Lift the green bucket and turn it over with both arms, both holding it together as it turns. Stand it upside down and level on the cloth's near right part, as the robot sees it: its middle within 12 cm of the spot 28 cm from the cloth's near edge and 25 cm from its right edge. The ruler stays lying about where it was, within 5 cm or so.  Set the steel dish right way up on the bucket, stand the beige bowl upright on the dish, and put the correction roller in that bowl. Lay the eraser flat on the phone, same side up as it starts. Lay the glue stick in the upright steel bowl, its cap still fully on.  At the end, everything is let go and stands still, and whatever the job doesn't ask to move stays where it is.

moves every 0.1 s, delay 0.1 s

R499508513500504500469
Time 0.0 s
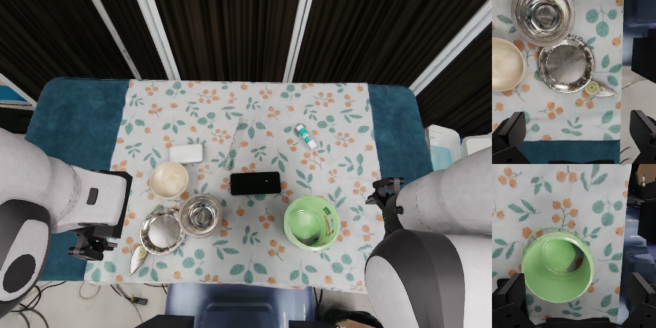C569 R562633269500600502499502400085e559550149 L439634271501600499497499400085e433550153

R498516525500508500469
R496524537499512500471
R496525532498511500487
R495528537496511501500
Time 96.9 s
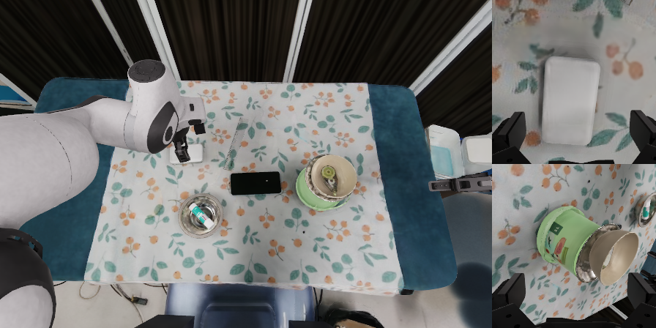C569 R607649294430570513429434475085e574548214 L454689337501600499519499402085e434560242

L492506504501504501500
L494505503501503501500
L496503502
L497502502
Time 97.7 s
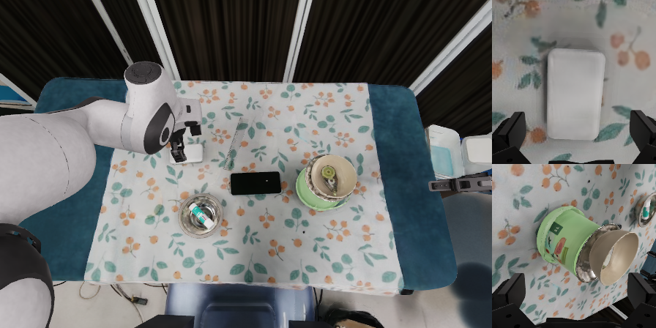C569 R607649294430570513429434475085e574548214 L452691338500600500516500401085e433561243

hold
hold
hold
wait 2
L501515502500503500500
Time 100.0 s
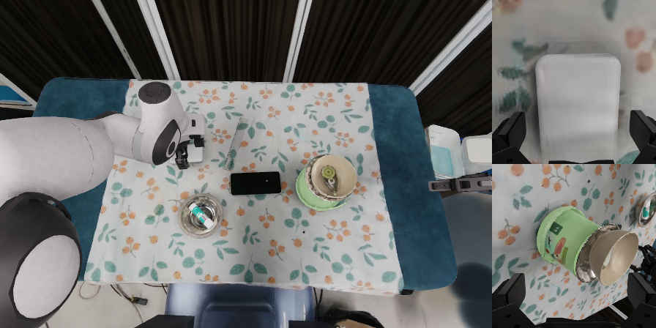C569 R607649294430570513429434475085e574548214 L452707338500600500509500400085e433569251

L499501499499500499460
L499501499499500499460
L499501499499500499460
L500501498499500499460
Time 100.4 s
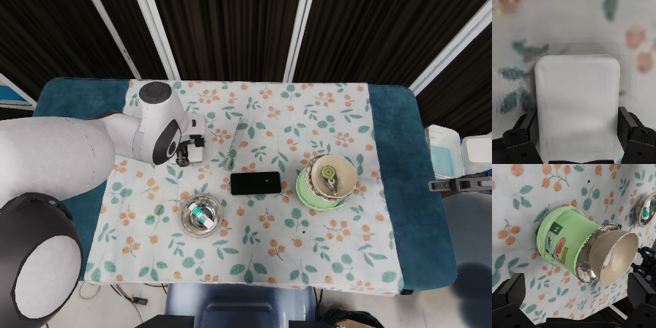C569 R607649294430570513429434475085e574548214 L451707338499600500509500400060e433569251

L500501498500500499460
L500501499500500499460
hold
L507481496
L515462492
L529462487
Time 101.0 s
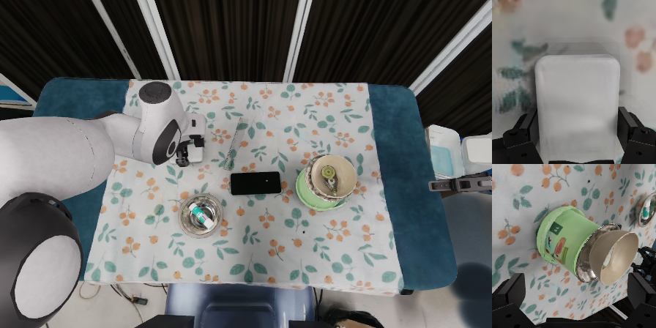C569 R607649294430570513429434475085e574548214 L452706338500600500509500400060e433568250

L540465481500501500490
L546475475
L537485475
L538492474500499500490
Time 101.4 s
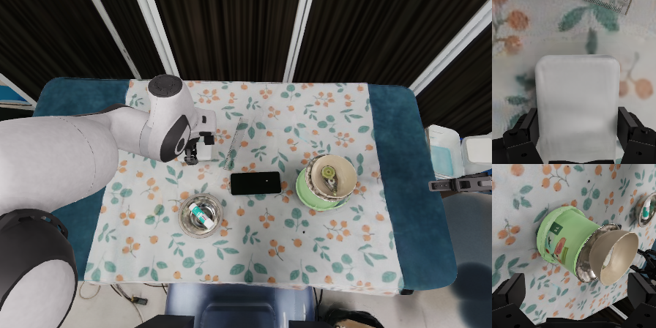C569 R607649294430570513429434475085e574548214 L462699336500600500506500400060e436565247

L538493475
L542493475
L534491480
L536490479502498500490
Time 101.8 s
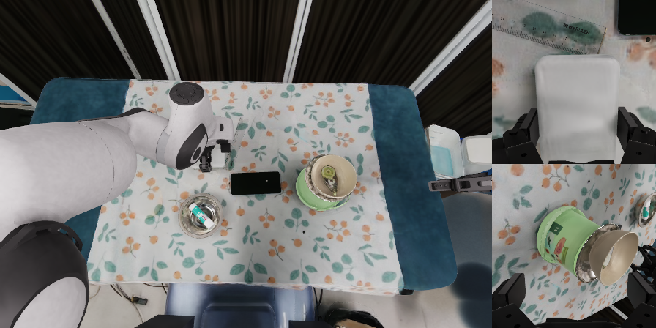C569 R607649294430570513429434475085e574548214 L473700330500600498504498400060e440564246

L538490479
L542490477
L534490480502498501490
L536490480
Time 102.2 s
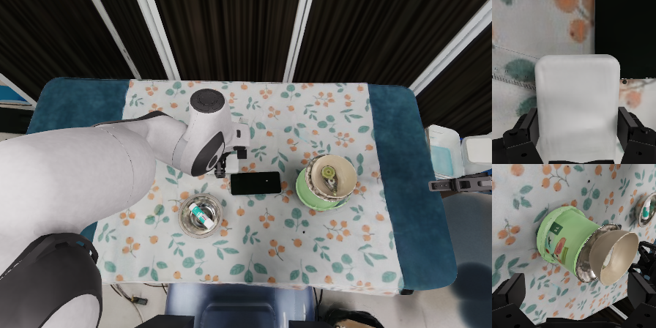C569 R607649294430570513429434475085e574548214 L484700326501600498503498400060e444563245

L537491479
L538491478502498501490
L532491481
L529491482
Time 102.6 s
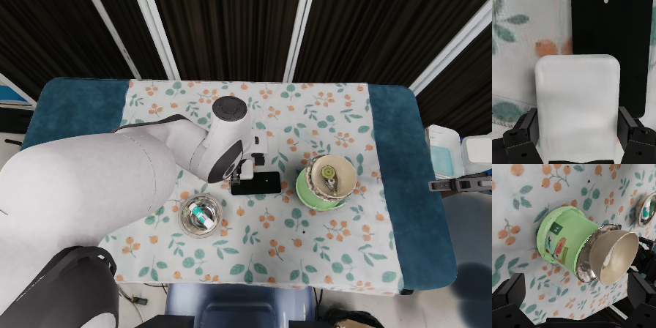C569 R607649294430570513429434475085e574548214 L495699321501600498503498400060e448563244

L524491485502499501490
L520492487
L518492488502498501490
L516492490502498501490
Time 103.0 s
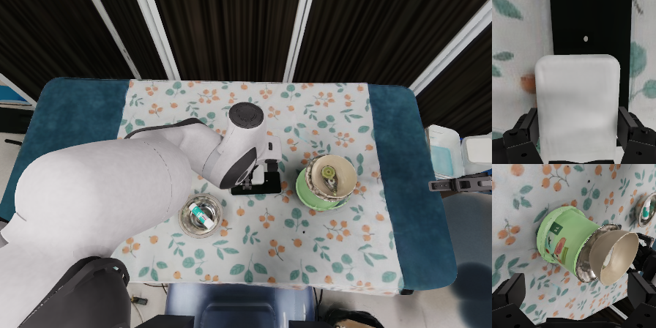C569 R607649294430570513429434475085e574548214 L502699318501600498502498400060e451563243

L514492491502498501490
L512492492502498501490
L511492493502498501490
L511492493502498501490
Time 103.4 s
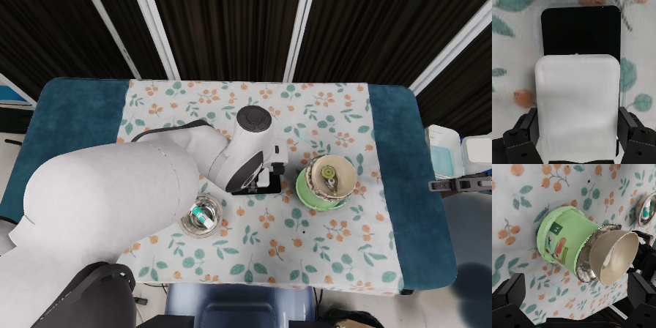C569 R607649294430570513429434475085e574548214 L506699316501600498501498400060e452563242

L511493494502498501490
L509493495502497501490
L507493496502497501490
L505493497503497501490
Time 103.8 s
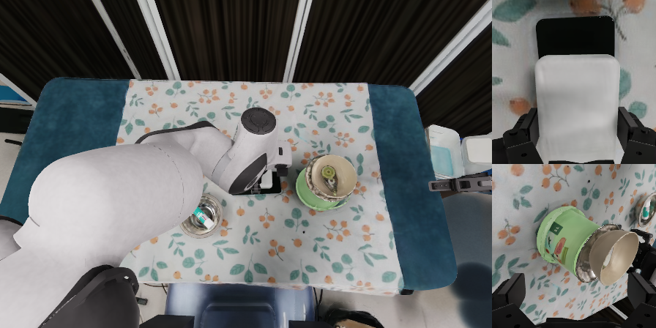C569 R607649294430570513429434475085e574548214 L508699314501600497501497400060e453563242

L504493498503498501490
L503493498503498501490
L503493498502499501490
L501494499
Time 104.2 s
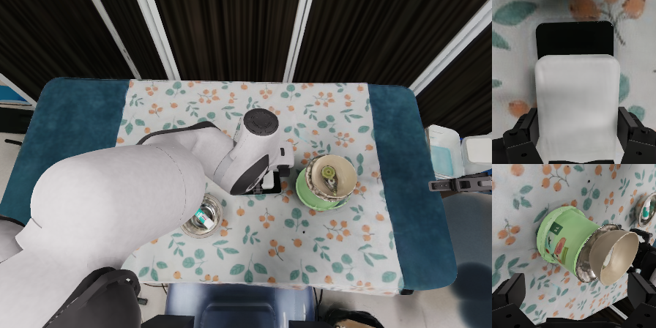C569 R607649294430570513429434475085e574548214 L509699314501600498503498400060e453563242

L499495499
L497498499
L496500498
L496501498
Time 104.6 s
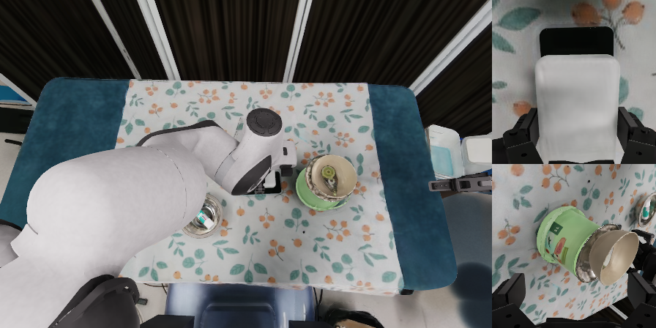C569 R607649294430570513429434475085e574548214 L510697314501600500503500400060e453562241

L497502499
L498501500
hold
hold
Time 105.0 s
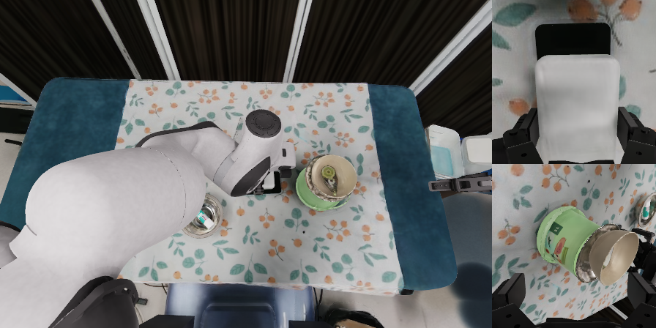C569 R607649294430570513429434475085e574548214 L509697313500600499503499400060e453562241

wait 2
L501507503
L502514504501501500490
L503519504
L504523504
L506524503
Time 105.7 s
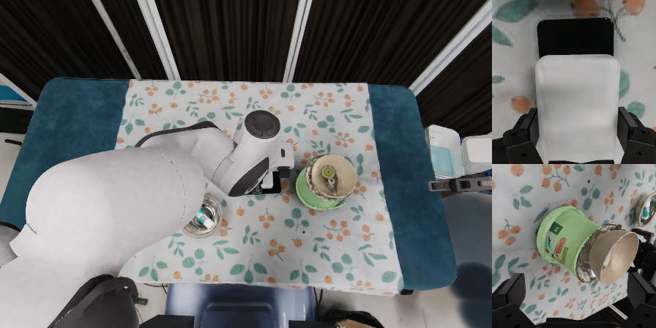C569 R607649294430570513429434475085e574548214 L508699314499600500502500400060e454563241

L507523503
L507519503499500499514
L507515504499500500513
L507512505500500500513
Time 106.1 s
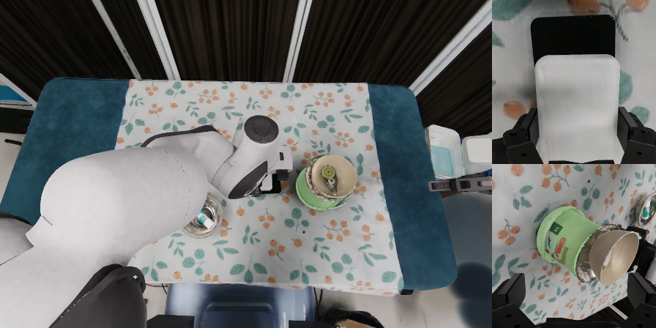C569 R607649294430570513429434475085e574548214 L508702313500600500502500400063e454564243

L507510506500500500510
L507510506
L507509506
L506490504
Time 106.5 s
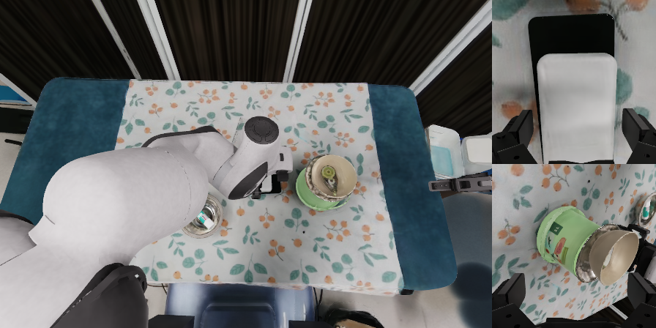C569 R607649294430570513429434475085e574548214 L508703313499600500501500400073e454564243

L504471503
L492457497499499499512
L480446488499499500512
L466443479498500499512
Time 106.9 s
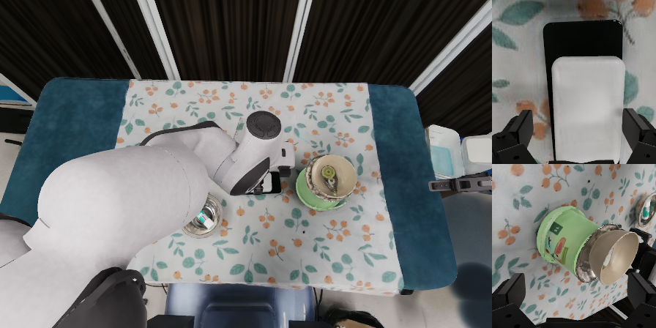C569 R607649294430570513429434475085e574548214 L508696316499600502503502400084e453561239

L454445471
L461461471497501499500
L472477475497501499500
L487489479497501499500
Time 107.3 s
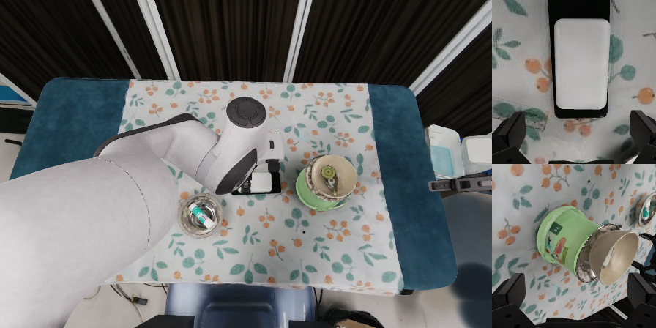C569 R607649294430570513429434475085e574548215 L499684314499600503504503400085e449554231

L497497483496502498500
L501500486496502498500
L501499488496502498500
L499498491497502498500
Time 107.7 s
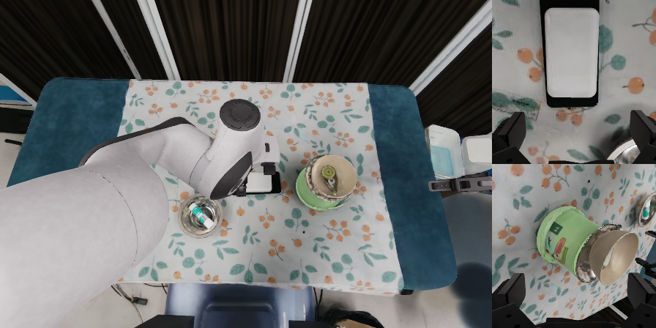C569 R607649294430570513429434475085e574548215 L497683311499600501503501400085e448552228

L497497494
L497497497
L497496498
L499497499
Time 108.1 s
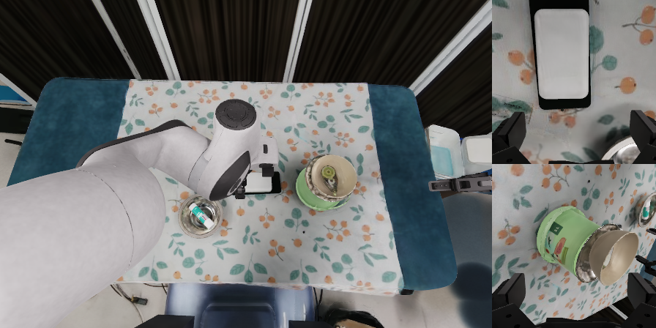C569 R607649294430570513429434475085e574548215 L497683309501600499502499400085e447552228

L501498499
hold
hold
hold
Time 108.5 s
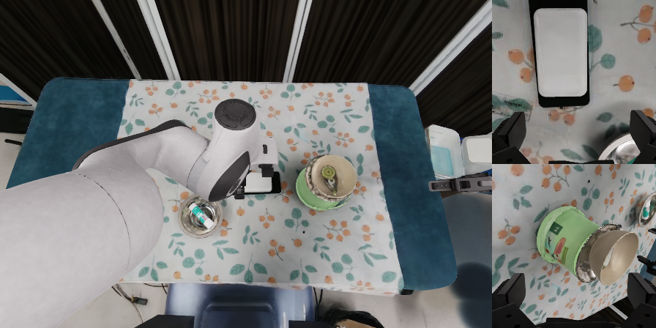C569 R607649294430570513429434475085e574548215 L497682309500600499502499400085e447551227

hold
hold
hold
hold
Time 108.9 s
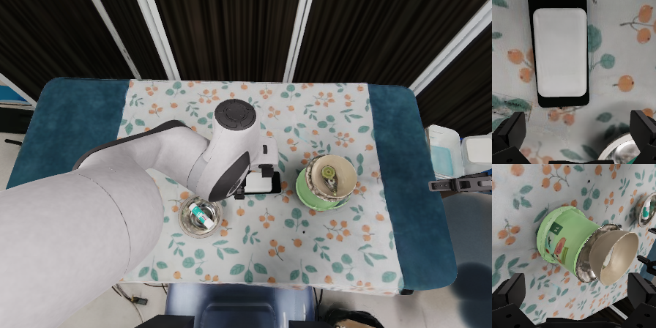C569 R607649294430570513429434475085e574548215 L497682309500600499502499400085e447551227

hold
hold
hold
hold
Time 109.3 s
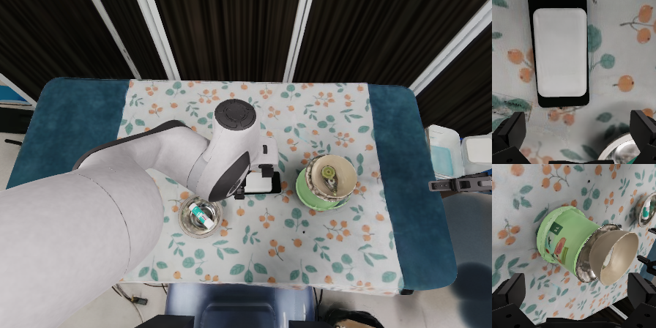C569 R607649294430570513429434475085e574548215 L497682309500600499502499400085e447551227

hold
hold
hold
hold
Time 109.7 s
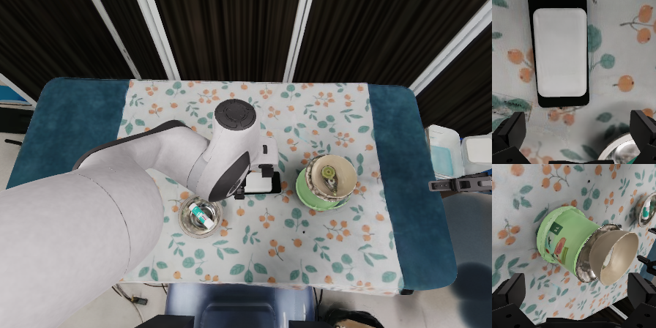C569 R607649294430570513429434475085e574548215 L497682309500600499502499400085e447551227

done
